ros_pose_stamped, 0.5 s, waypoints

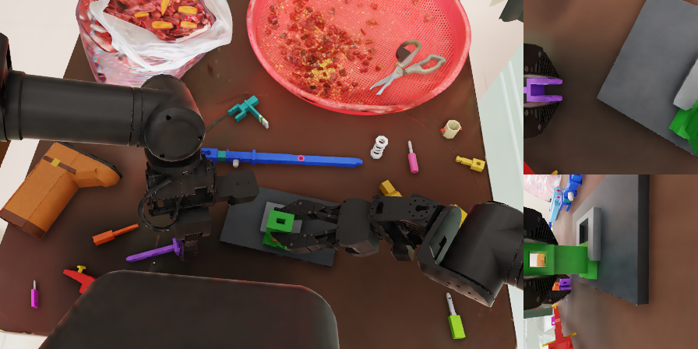R 348 -57 72, 13 86 -50, -99 14 -1, 34. L 316 123 19, -7 19 -98, -94 -34 0, 28. Camera 73 -45 819, 45 4 -89, 9 -100 0
right_pose: {position: {x: 0.3482, y: -0.0568, z: 0.0723}, orientation: {x: -0.567, y: 0.654, z: 0.325, w: 0.380}}
right_gripper: {position: 0.0339}
left_pose: {position: {x: 0.3165, y: 0.1234, z: 0.0189}, orientation: {x: -0.814, y: 0.572, z: 0.083, w: 0.060}}
left_gripper: {position: 0.0279}

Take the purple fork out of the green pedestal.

right_pose: {position: {x: 0.3636, y: -0.0595, z: 0.0723}, orientation: {x: -0.567, y: 0.654, z: 0.324, w: 0.381}}
right_gripper: {position: 0.0218}
left_pose: {position: {x: 0.3167, y: 0.1236, z: 0.0189}, orientation: {x: -0.814, y: 0.572, z: 0.083, w: 0.060}}
left_gripper: {position: 0.0155}
